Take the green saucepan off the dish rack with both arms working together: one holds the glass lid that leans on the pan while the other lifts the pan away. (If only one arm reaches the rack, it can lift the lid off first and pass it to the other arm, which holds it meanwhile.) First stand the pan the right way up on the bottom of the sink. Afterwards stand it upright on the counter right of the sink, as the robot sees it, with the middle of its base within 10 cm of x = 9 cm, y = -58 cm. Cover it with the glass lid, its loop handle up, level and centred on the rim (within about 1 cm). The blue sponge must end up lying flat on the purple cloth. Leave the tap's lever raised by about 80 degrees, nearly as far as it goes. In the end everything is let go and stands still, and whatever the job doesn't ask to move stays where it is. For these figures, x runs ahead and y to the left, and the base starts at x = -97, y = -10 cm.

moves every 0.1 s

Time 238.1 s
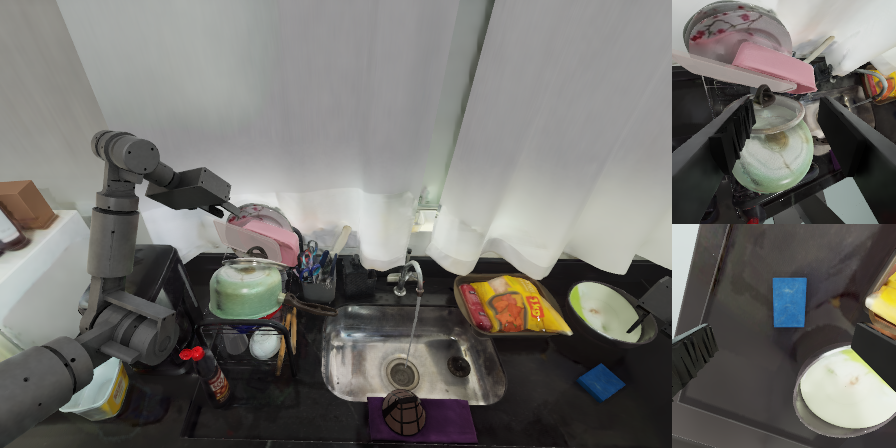C540 R703693359489599495456500590096e706624283 L431627413540581543591468475047e396631334 E500539

B506504501
hold
hold
E442562
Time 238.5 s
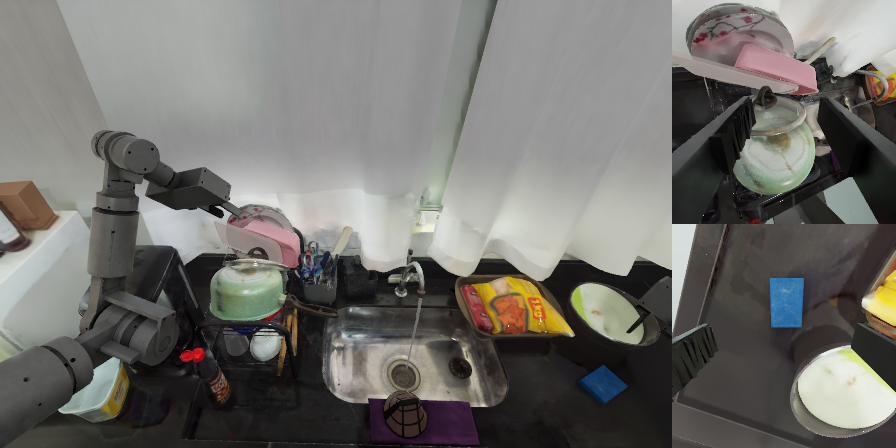C543 R695692370490599494450500587096e702623295 L421626408538581545593468481047e390630327 E499541

E442562
E477525
hold
hold
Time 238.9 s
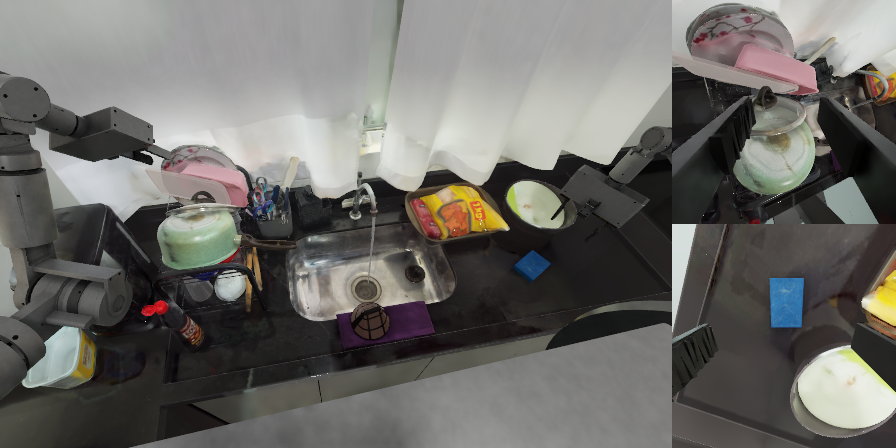C552 R674689395491599493439500579096e692621321 L397623394531581550594468494047e378627310 E489551

R500507500e499507501 L500507500e500507500
R500514500e499514501 L500514500e500514500
R499517499e502518501 L500517500e500518502
R500518500e502520501 L500518500e500520502
